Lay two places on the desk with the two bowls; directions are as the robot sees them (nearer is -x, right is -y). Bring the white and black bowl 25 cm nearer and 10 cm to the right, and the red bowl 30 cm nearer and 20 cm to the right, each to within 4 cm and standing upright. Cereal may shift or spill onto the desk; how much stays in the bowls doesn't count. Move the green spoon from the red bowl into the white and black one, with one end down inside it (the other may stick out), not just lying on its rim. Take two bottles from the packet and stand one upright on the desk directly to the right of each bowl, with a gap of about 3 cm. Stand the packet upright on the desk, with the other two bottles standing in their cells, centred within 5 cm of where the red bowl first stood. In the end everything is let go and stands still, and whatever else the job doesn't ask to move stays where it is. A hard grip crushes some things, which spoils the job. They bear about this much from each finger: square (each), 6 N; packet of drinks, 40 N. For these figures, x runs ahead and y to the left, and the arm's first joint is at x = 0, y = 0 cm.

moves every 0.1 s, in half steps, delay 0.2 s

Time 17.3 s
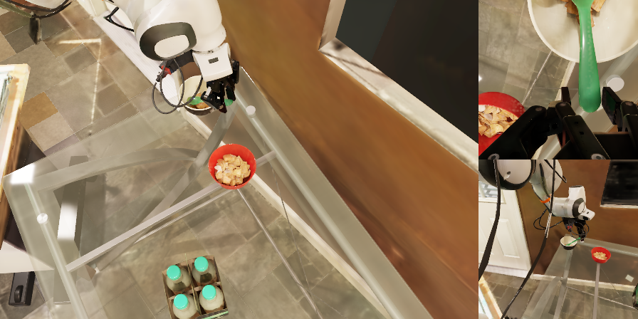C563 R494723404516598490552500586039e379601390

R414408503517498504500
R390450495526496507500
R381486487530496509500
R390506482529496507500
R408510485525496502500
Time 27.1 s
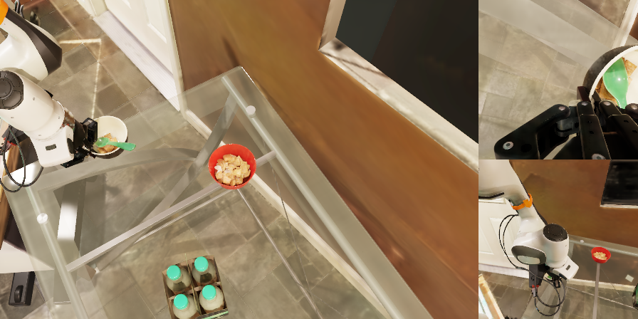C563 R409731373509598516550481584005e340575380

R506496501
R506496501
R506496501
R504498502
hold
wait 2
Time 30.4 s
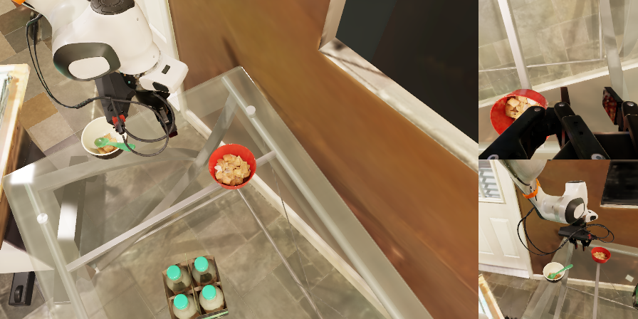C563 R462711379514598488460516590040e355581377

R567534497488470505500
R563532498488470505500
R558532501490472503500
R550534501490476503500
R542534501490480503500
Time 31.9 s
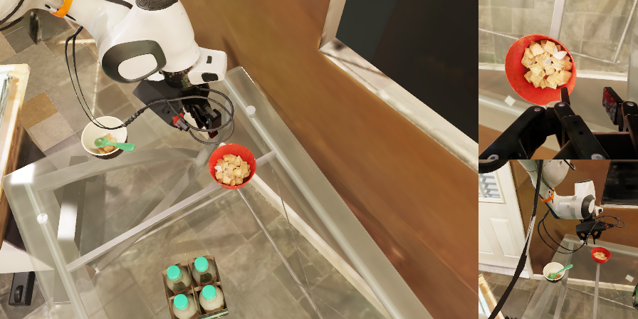C563 R483712378519597483435526572040e369591376

R507530502495494504500
R507528505497494503500
R507520502
R506510501
R504500499
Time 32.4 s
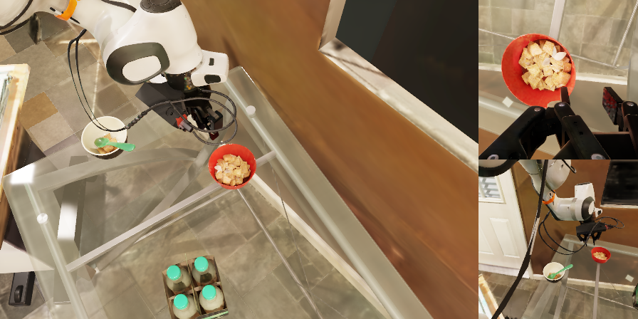C563 R483716378518597482433526569040e371592376

R502496499
R500494500
R497496500
R496498501
R496498501
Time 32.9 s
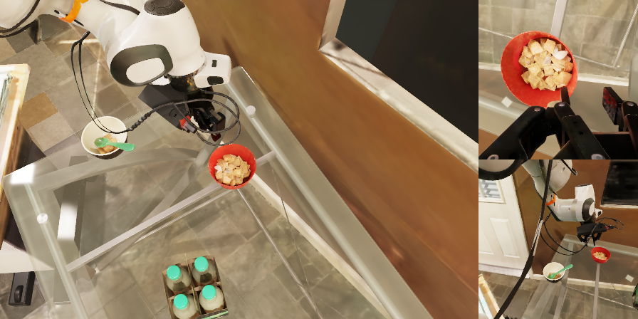C563 R484716378518597481432526569040e372594376

R496498501
R496498501
R496498501
R496498501
R503520495
R514542489
R519562485
R523580484
R528584487
R532582489
R532568495
R529554497
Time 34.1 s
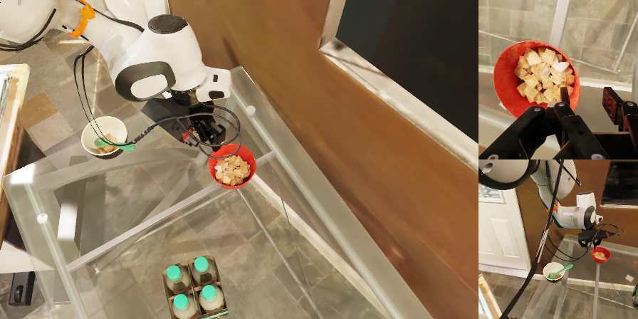C563 R485727374517597481431525568040e376598375

R523536499
R520522502
R517512502
R517508502
R515508503
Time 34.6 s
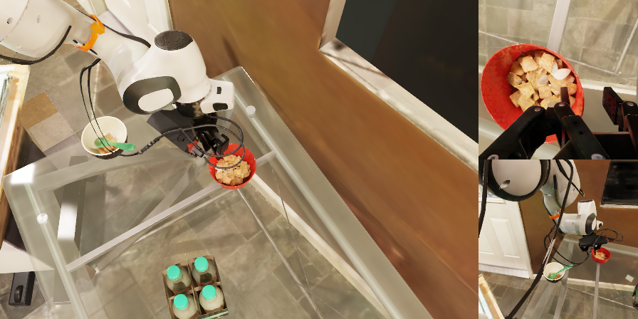C563 R486733374517597482431525568040e380602374

R515510503
R515510503500506497460
R513512503500504497460
R511510501500502500463
R506508501500502500473
R504502499500500500483
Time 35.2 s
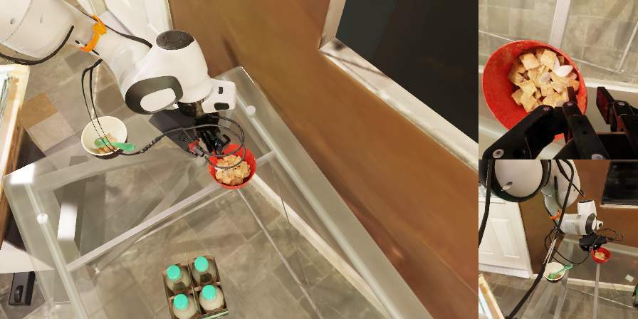C563 R487733374518597481432526569023e380603375

R502500499500500500492
R491470495
R485440491
R461436475
R436436457
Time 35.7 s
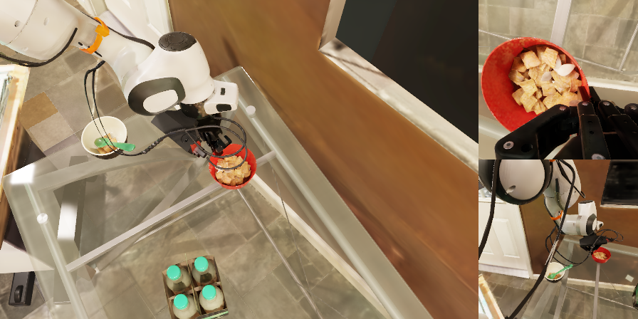C563 R489733374519596481433526569004e380603374

R406454442
R388470436502498506497
R385480442
R385482445
R386482446
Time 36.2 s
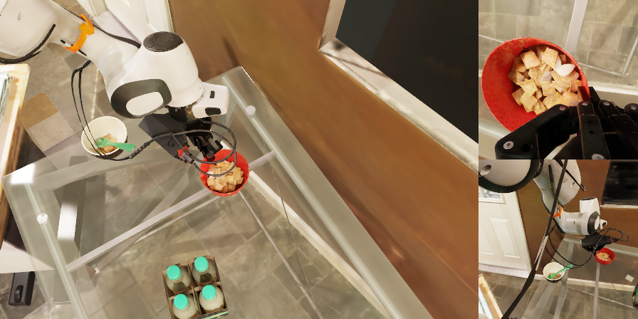C563 R482727365519596480434527570004e375597372

R388480449
R387478448
R389478446
R390478448
R392478447
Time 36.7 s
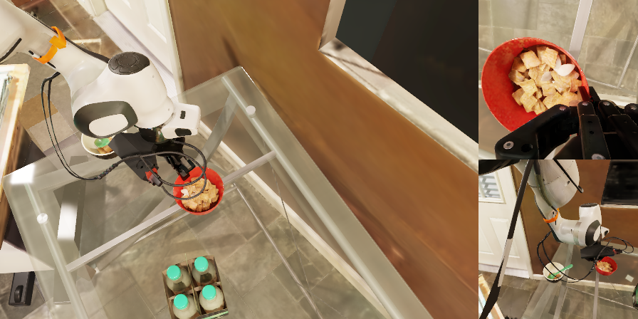C563 R466728353518597481434526571004e366590369

R390478448
R394478450
R394480450
R394480450
R395480451
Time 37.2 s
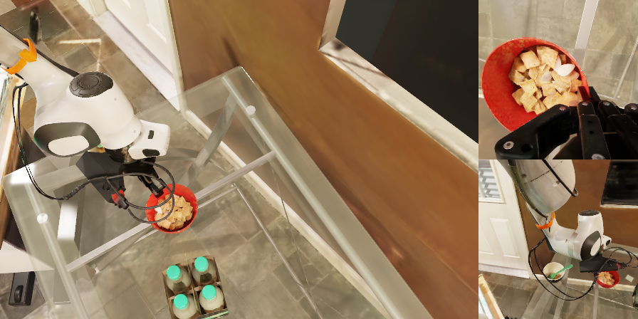C563 R452727343517597481434526571004e360586367

R394478450
R396478449
R398478452
R398480452
R399480453
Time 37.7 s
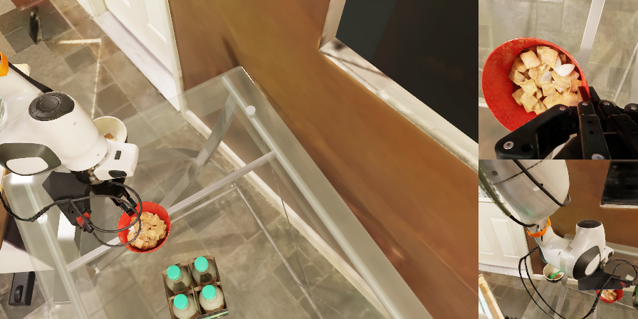C563 R436727330517597481433526570004e352582364

R405480457
R422480471
R435492481
R447504489
R454512491
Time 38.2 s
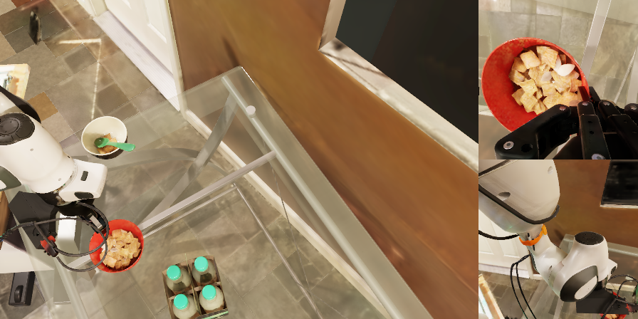C563 R424727321517597481433525570004e347580362

R460514492
R466514494
R474510500
R481510505
R485512507
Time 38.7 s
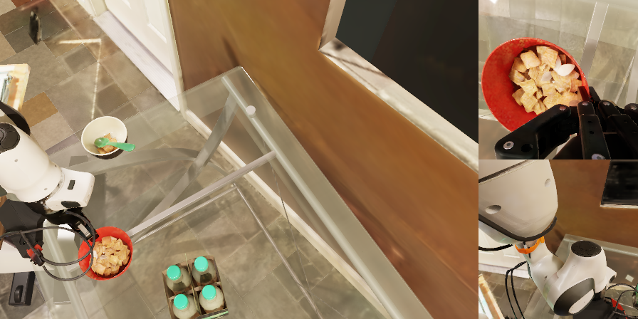C563 R419730318517597481434525571004e347580361

R488514510
R489514509
R492512509
R494504508
R495500507
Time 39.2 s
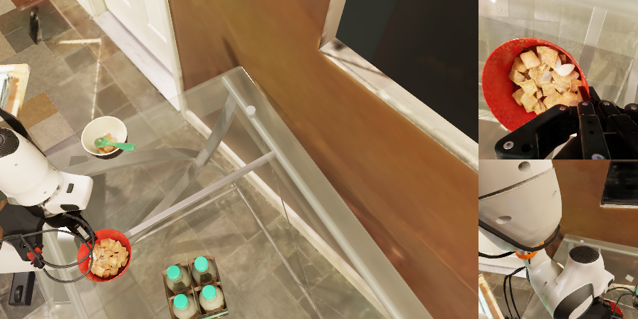C563 R417733318517597481433525569004e349582360

R494498505
R494496505
R494496505
R494496505
R494496505
R494496505
R494496505
R494496505
R494496502
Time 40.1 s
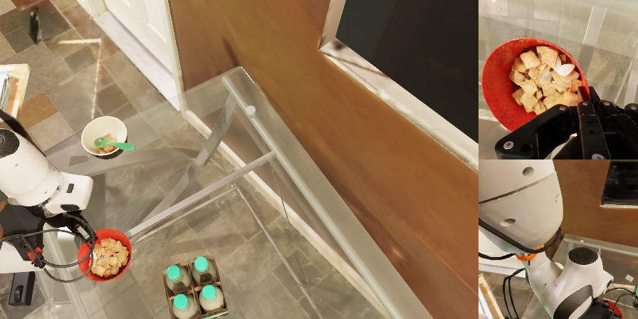C563 R417734318518597482433526569004e349582360

R494496502
R494496502
R496496501
R497496500
R500496497
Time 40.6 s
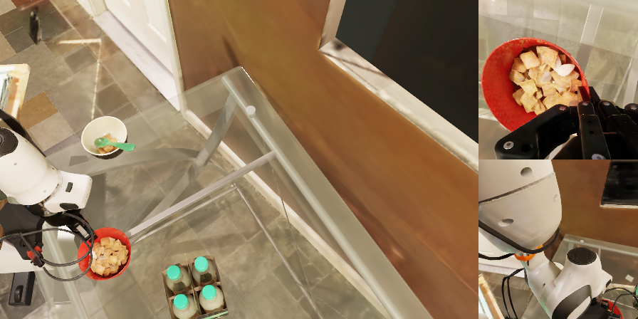C563 R417734319518597482433526569004e349582360

R500498497
R502498496
hold
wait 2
R500500497500500500530
R500500497500500500530
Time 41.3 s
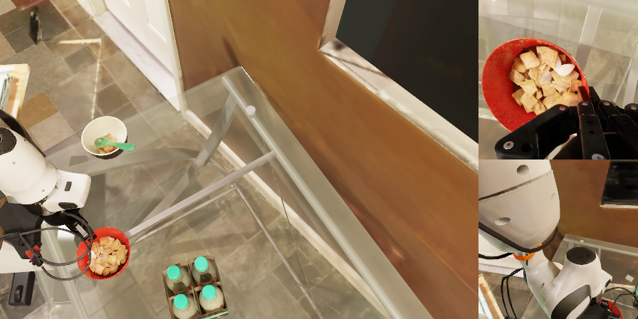C563 R417733319518597482433526569004e349581360

R500500497500500500527
R500500500500500500518
R495458509500500500508
R487416519
R506388511503504503500
